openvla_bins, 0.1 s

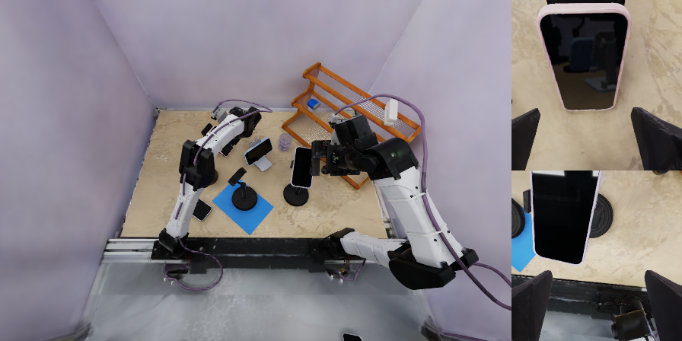R 225 -6 649, -10 -7 99, 100 -2 9, 89. L -136 -139 936, -63 -4 77, 52 -76 39, 88. Camera 855, 1 -48 -88

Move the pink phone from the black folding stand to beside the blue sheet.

128 128 128 128 128 128 254 128 128 130 128 128 128 255
